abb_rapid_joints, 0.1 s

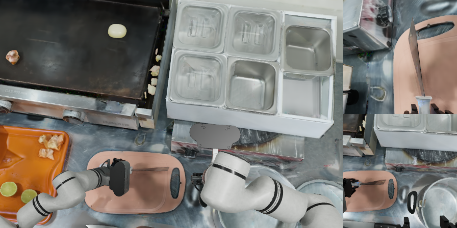R joints 129 50 -133 -69 -56 -116 250, 256 -73 418, 25 3 -97, 12 -99 0, 54. L joints -14 -83 104 124 130 78 -136, 343 196 62, 44 -26 -86, -89 -7 -44, 26. Camera 2 -21 1329, 41 7 -91, 17 -99 0
T_ROB_R: MoveAbsJ [129.0,50.2,-132.9,-69.4,-56.2,-115.7,249.8], vmax, fine, tool0;
T_ROB_R: g_MoveTo 53.6;
T_ROB_L: MoveAbsJ [-13.7,-83.1,104.1,123.6,130.4,77.5,-136.3], vmax, fine, tool0;
T_ROB_L: g_MoveTo 25.5;

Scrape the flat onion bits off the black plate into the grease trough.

T_ROB_R: g_MoveTo 54.4;
T_ROB_L: MoveAbsJ [-12.3,-84.3,105.1,123.4,132.0,76.7,-136.7], vmax, fine, tool0;
T_ROB_L: g_MoveTo 0.0;
